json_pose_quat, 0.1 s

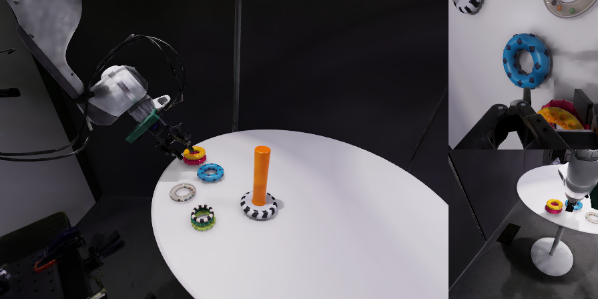R 573 122 79, 37 -50 -78, -49 61 -62, 54. Camera 252 -417 428, 60 64 -48, 72 -69 -2
{"arm": {"position": [0.573, 0.122, 0.079], "rotation": [0.098, -0.310, 0.891, -0.316], "gripper": 0.054}}

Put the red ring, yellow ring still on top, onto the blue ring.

{"arm": {"position": [0.604, 0.125, 0.095], "rotation": [0.071, -0.323, 0.919, -0.212], "gripper": 0.053}}
